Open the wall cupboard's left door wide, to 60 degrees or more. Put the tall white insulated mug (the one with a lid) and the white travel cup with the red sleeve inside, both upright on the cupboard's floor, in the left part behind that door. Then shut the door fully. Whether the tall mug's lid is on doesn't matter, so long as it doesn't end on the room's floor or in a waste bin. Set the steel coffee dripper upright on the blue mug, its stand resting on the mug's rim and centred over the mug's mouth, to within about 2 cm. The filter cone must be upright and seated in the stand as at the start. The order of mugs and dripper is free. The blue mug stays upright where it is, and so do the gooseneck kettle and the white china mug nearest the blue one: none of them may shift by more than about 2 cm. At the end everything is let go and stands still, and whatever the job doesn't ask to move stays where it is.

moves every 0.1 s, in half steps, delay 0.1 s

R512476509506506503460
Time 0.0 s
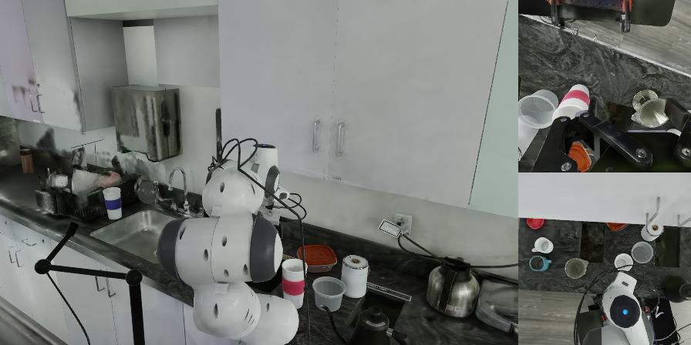C518 R499652520495600505403494525089e482581398

R524450518513512506460
R542412533524520509460
R557380543532528512469
R563360549540532509479
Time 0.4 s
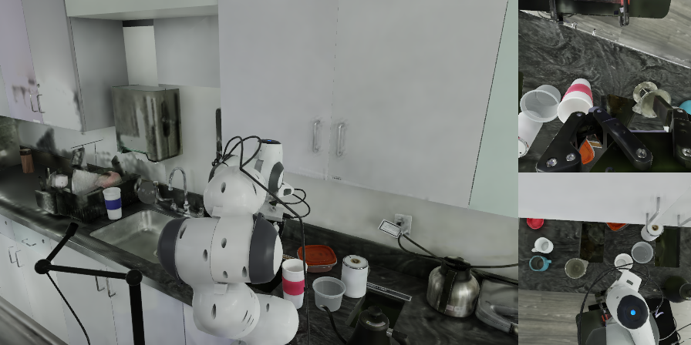C518 R502646523494599511405491529060e482581398

R565352548542534506490
R564352546544534500500
R564354546545534497500
R563356545544532493500
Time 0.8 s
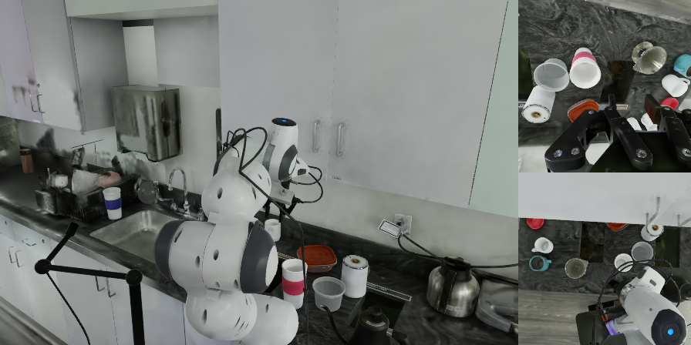C518 R513626531496595532410483540044e480583396

R564358544544532488500
R568360542540530482500
R569362539539530475500
R569366536534528467500
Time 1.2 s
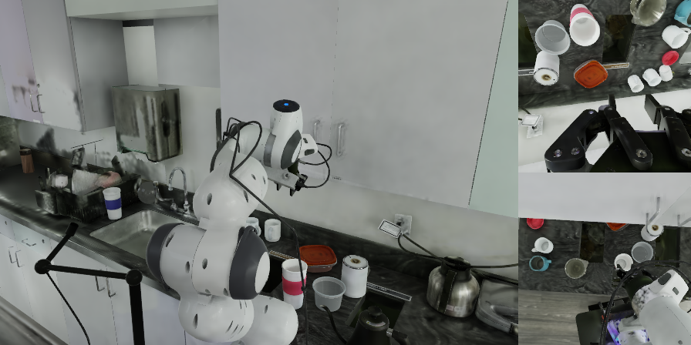C518 R522605538507585553415478547044e476584395

R568372535531528461500
R565380532525526456500
R562386531521524453500
R557400527515522454500
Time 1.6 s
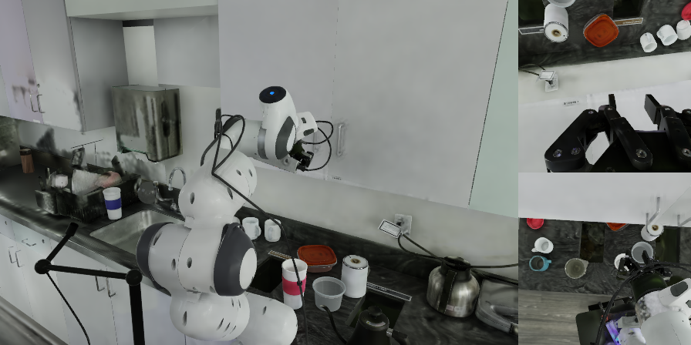C518 R531586543529571564417486554044e471584397

R552412526510520457500
R539442519505514469500
R527466515502510483500
R518482511500506493500
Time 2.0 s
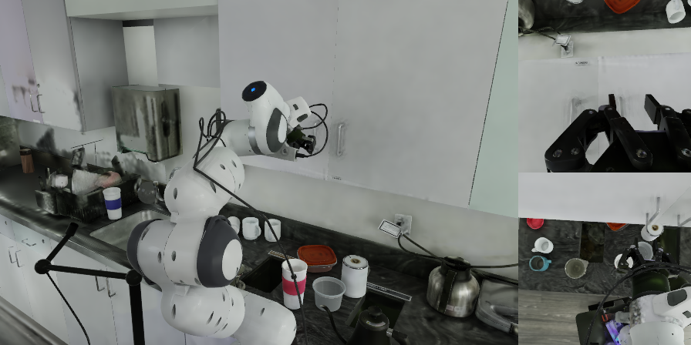C518 R537575545547560565420498560044e465584401

R513488506501506497500
R512490505
R512490505
R509494504
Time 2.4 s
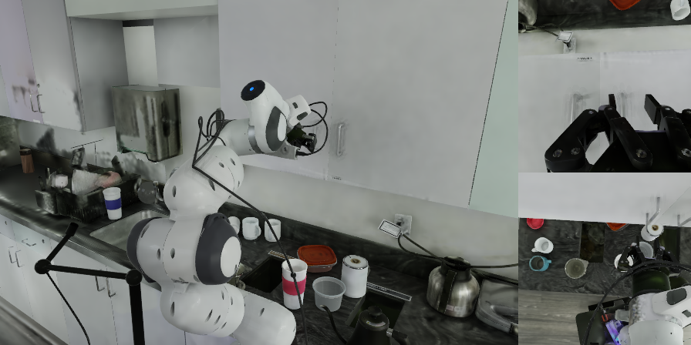C518 R538574546548560564421499561044e465583402

R505496504
R502498503
hold
hold
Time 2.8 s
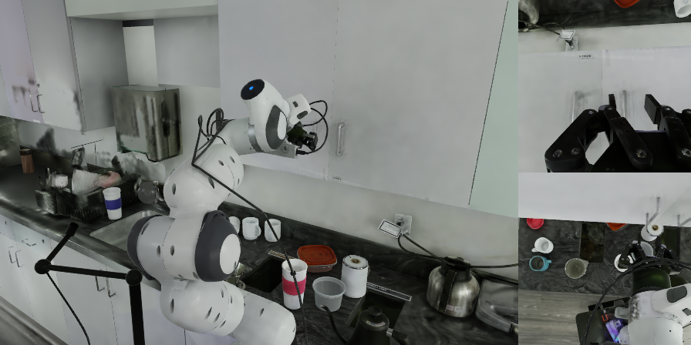C518 R539573546550559563422500562044e465582404

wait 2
R514492517
R528482537
R542480552
R548482563
R545490557
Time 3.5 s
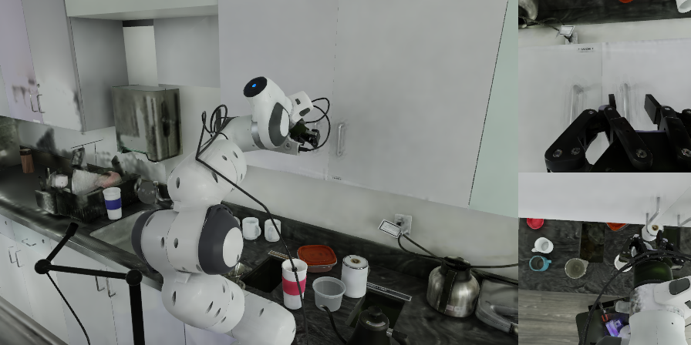C518 R542571550550559563422500562044e466580407

R537492548
R522494531
R511494515
R503494505499498498460
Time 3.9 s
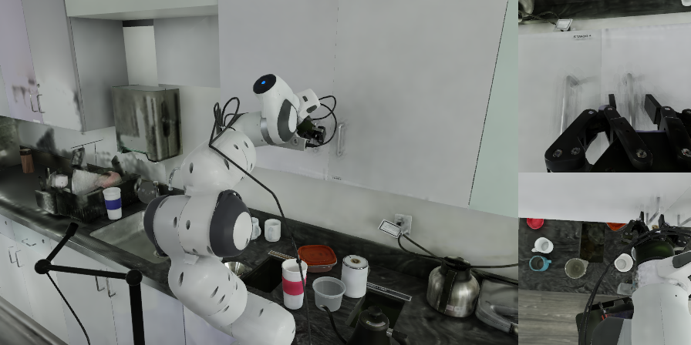C518 R547570557550559563422499563044e470576414

R500496500499498498460
R501498497499498498460
R499500498499498498470
R499500498499498498480
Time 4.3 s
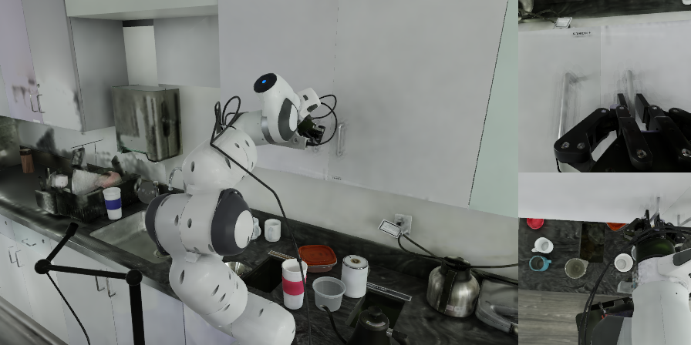C518 R547570557550559563422499563015e470576414

R499500498499498498490
R499500498500498500491
R499500498500498500491
R499500498500498500491
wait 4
R487500485
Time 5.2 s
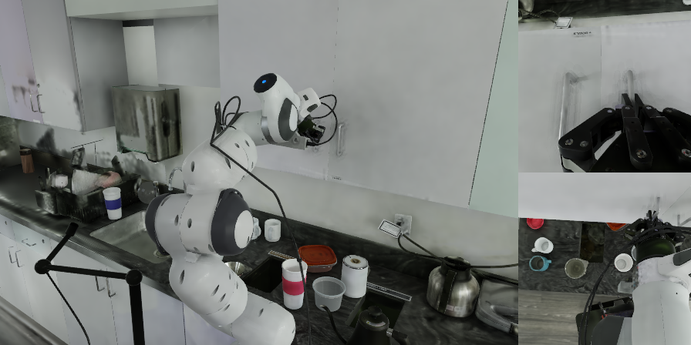C518 R547570557550559563422500562009e470576414

R477500472500502500491
R458500451500504500491
R440500431500508500491
R424500417500510500491
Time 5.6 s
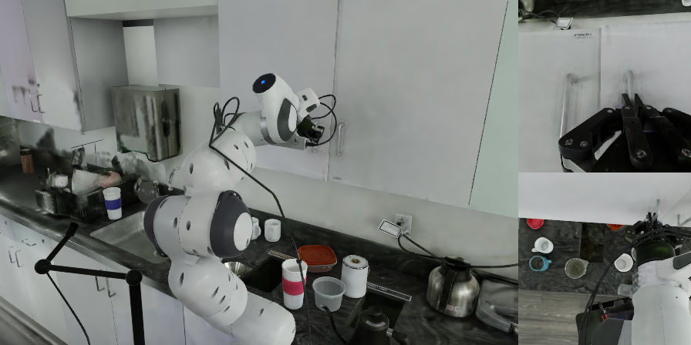C518 R545570555550559563422501562009e468578411

R416500410501514502491
R411500413503516501491
R408500417503516501491
R409500423504516500491
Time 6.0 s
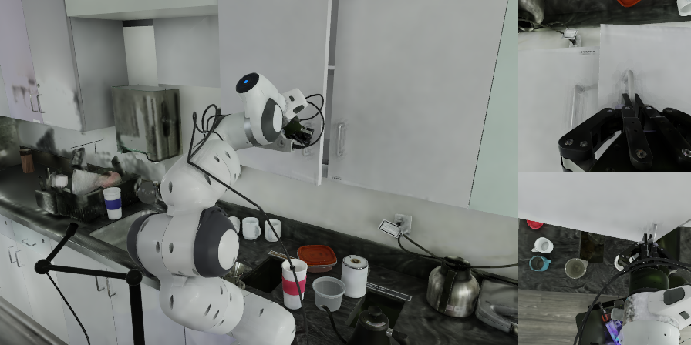C518 R535570543553560560424502565009e462584403

R408500428505516501491
R409500435505516501491
R407500438504516502491
R404500442504516502491
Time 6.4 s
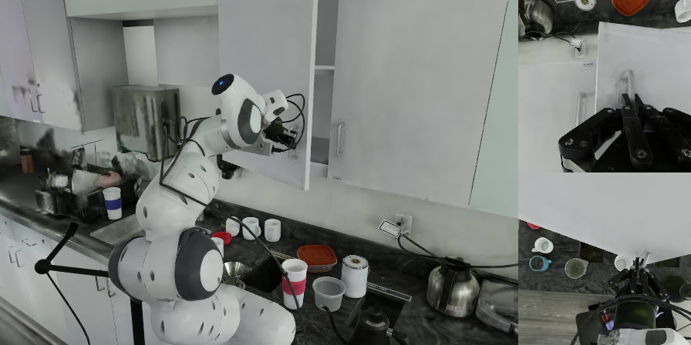C518 R524569535556559558427502568009e457590397

R404500445504516502491
R402500450506516503491
R399500452505516504491
R399500457505516504492
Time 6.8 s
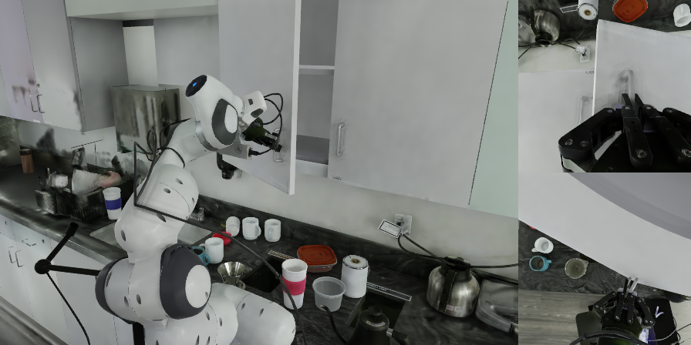C518 R512569527559559555431503572009e452597393

R396502460503516505492
R396502463503516505492
R396502468503516505492
R394502473503516505492
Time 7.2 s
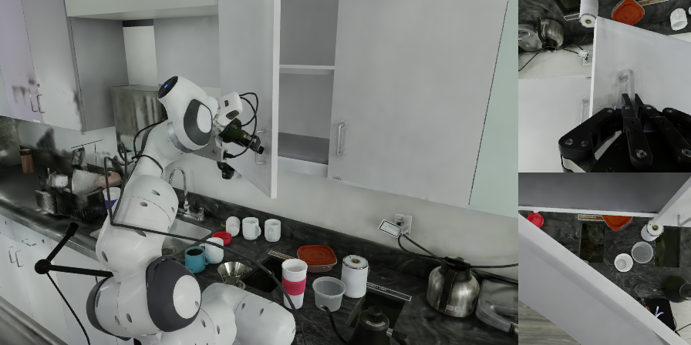C518 R497569521562558552435502576009e448603390

R394502476503516505492
R394502480503518505492
R395502482503518505492
R395502486503518505492
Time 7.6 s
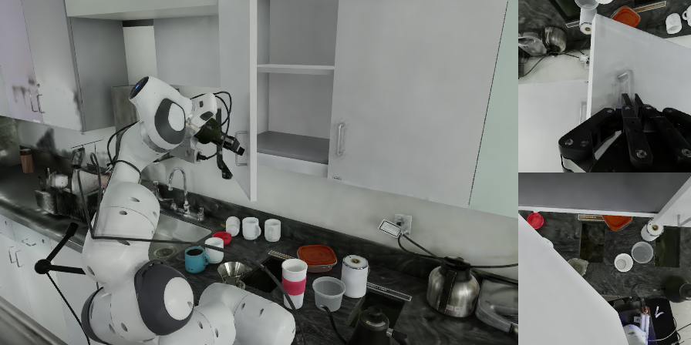C518 R484569518564558550437502578009e445605390

R396502491503518505491
R393502495503518505491
R392502497500520504491
R393502502500520504491
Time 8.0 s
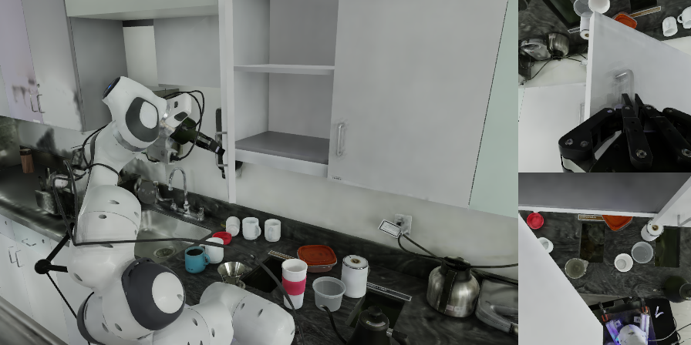C518 R469569516567557547442502581009e440607394

R392502505501520506491
R392502509501518506491
R392502513500518507491
R421502511500514507491
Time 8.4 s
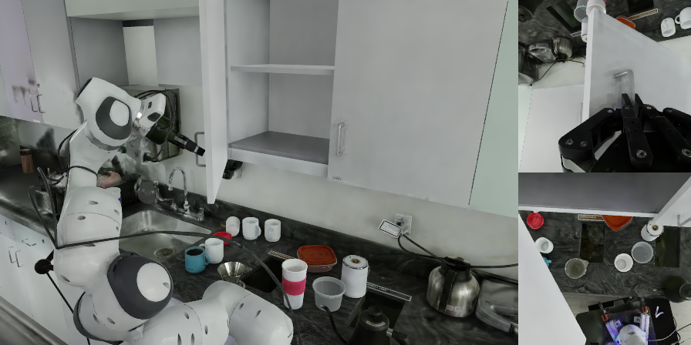C518 R456569516570556544446502584009e435607399

R426504512501514509491
R434504513501512509491
R435504515499512510491
R445504513501510509491
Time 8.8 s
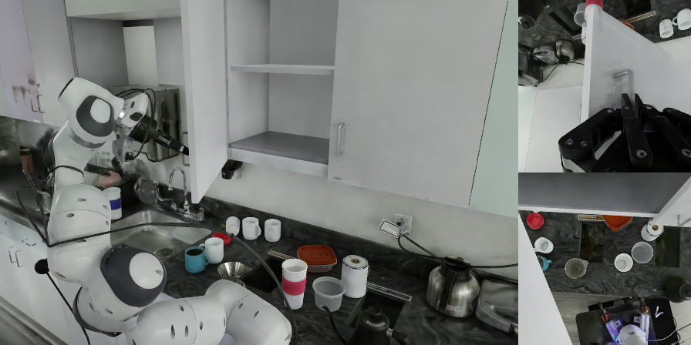C518 R447569518572556541449502586009e432607405

R450504513501510509491
R456504512501510509491
R459504512500510507491
R460504511500510507491
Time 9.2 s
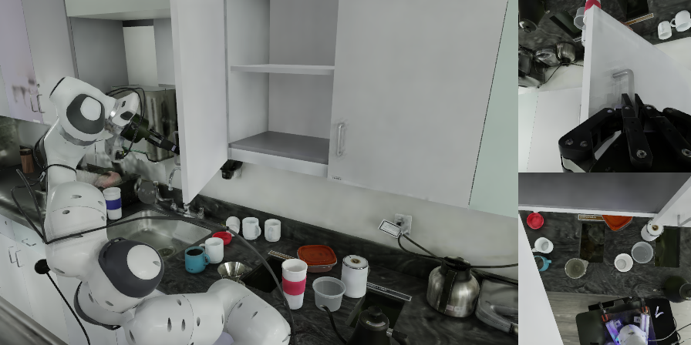C518 R441569519573556539451502587009e430606409

R463504512500508507491
R465504511501508509491
R467504510501508509491
R467504510502508508491
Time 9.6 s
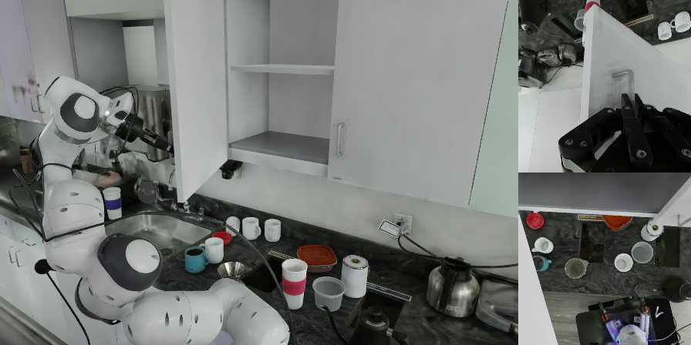C518 R438569520573557538453502588009e429605412

R473504509502506508491
R479504508501506506491
R482504506501506506491
R487504505501506509491
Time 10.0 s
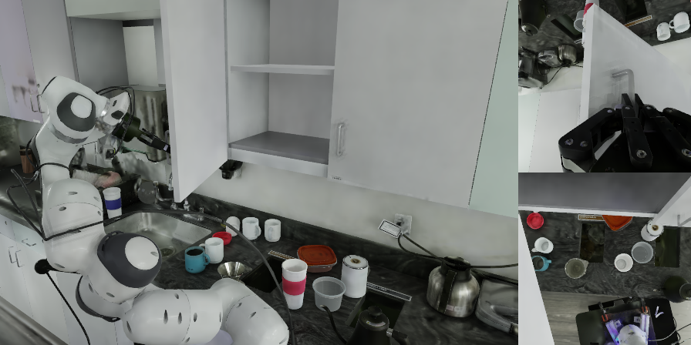C518 R436569520573556538453502588009e429605414

R487504505501506509491
R487504505501506509491
R489504504501506506491
R492504502500504504491
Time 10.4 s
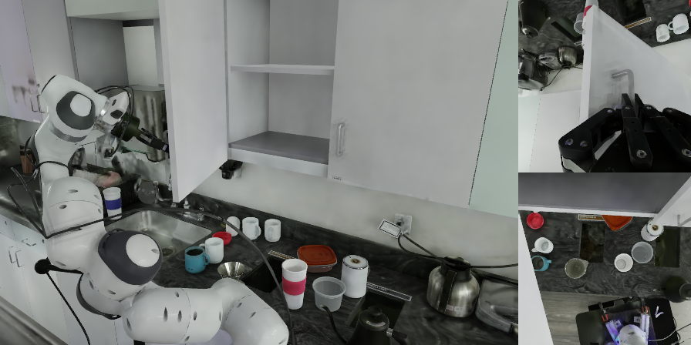C518 R435569521573558537454501589009e429604415

R497502502
hold
hold
R504502500
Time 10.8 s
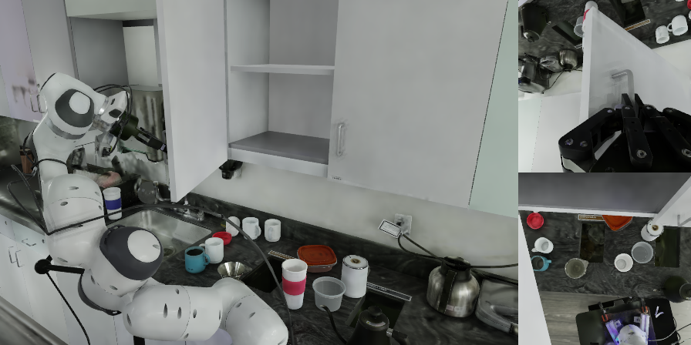C518 R434569521572559536455501589009e429603417

R504502500
R504502500
R504502500
R504502500
R504502500
R504502500
R504502500
R504502500
R504502500
R504502500
R504502500
R504502500
R504502500
R503502501502500499522
R503502501502500499522
R501502502502500499522
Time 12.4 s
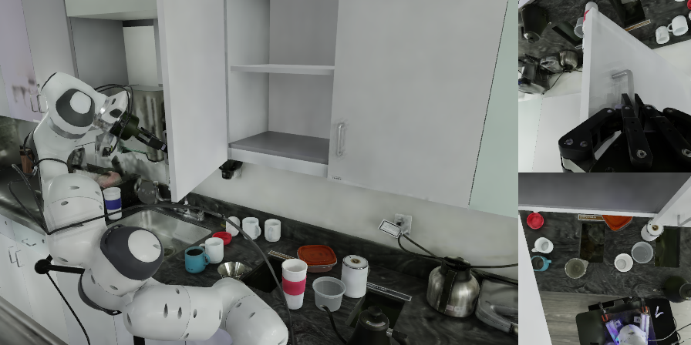C518 R435570521572560535455501589019e429603416

R498498501502500499512
R495494499
R493494500
R496494500
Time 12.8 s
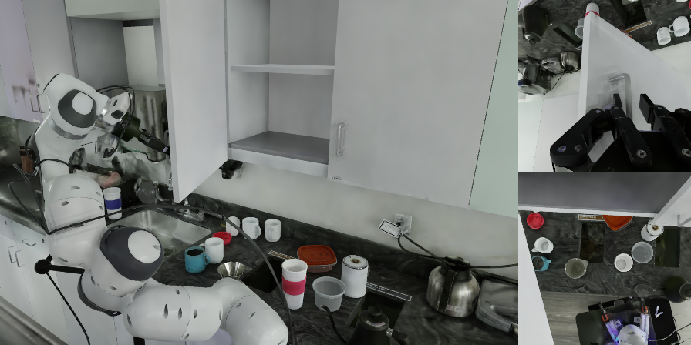C518 R435570521572560535456501590031e429603416

R496494500
R498494501
R498494501
R498494501
R498496501
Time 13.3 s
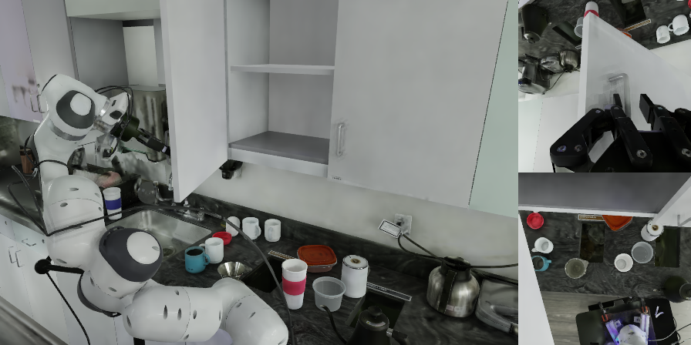C518 R434570521572559536455500589031e429604416

R479486491
R460476482
R442468471
R430466466
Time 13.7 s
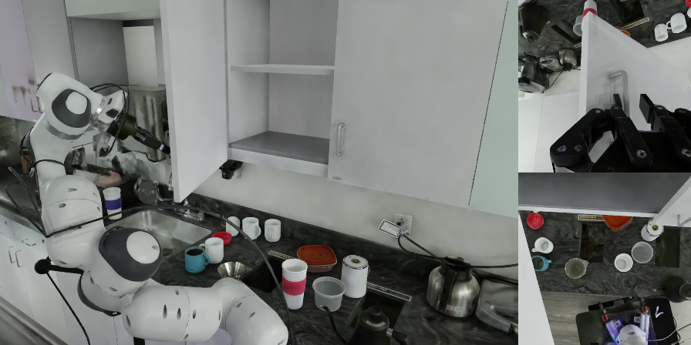C518 R431567519573557537455499589031e428603417

R444482463
R461496460495498503500
R490520450494496506500
R508540438493494508500
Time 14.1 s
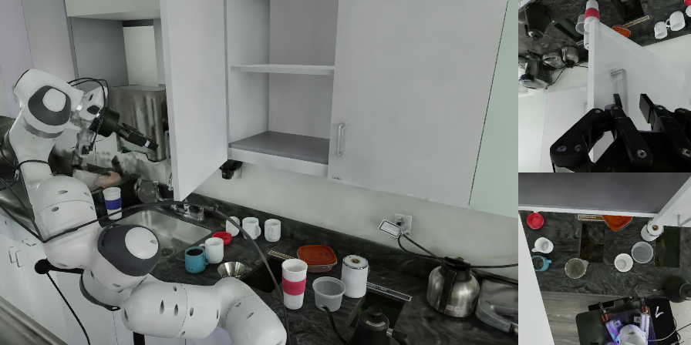C518 R424564514574556538455499589031e428603419

R527556427493496508500
R543568422495496507500
R553576428496496505500
R560578436
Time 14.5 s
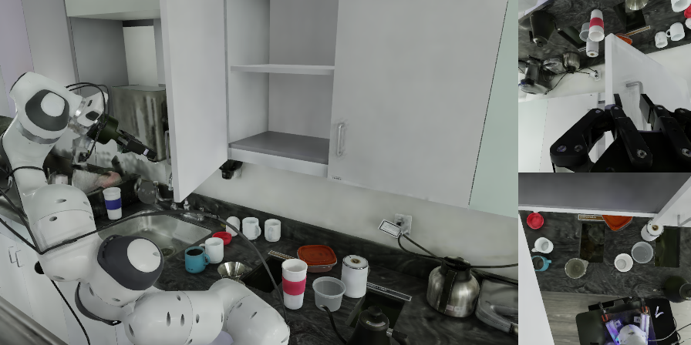C518 R426569504571559538452500588031e430606409

R568580442498498501500
R573580446498498501500
R576580452
R579578452498498501500
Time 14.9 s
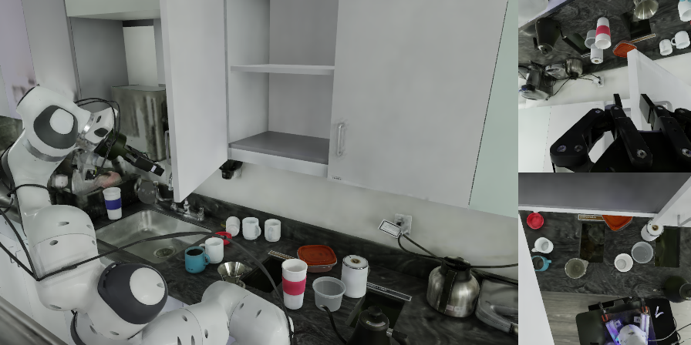C518 R433578495569561539451500587031e435612395

R581578456498496501500
R583576459497496502500
R586576465
R586576469496496500500
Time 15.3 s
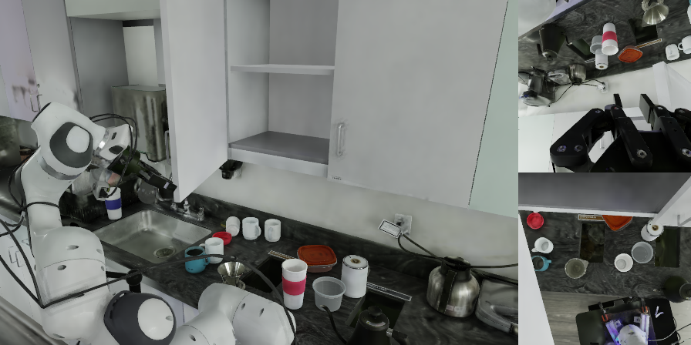C518 R442587489567563538451499587031e440619384

R590576476496496500500e565544433
R592574479494496501500e572536436
R596572486494498501500
R594570492496498505500
